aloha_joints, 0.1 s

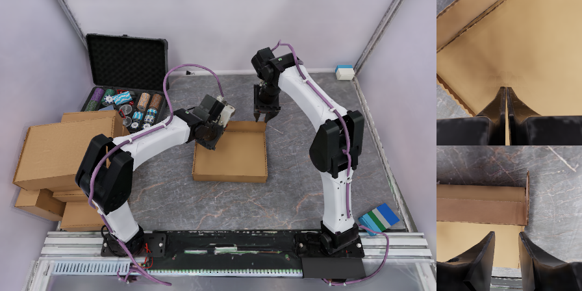R joints 24 125 121 -73 2 26, 400 -115 141, 21 7 -98, -3 -100 -8, 28. L joints -38 103 74 -33 -2 -2, 325 57 91, 39 -28 -88, -58 -81 0, 0. Camera -110 12 852, 49 3 -87, 1 -100 -3
[-0.665, 1.791, 1.299, -0.573, -0.034, -0.029, 0.00, 0.411, 2.183, 2.111, -1.274, 0.028, 0.456, 0.33]

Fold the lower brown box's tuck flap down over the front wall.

[-0.667, 1.805, 1.268, -0.529, -0.040, -0.035, 0.00, 0.396, 2.053, 1.904, -1.049, -0.165, 0.503, 0.00]
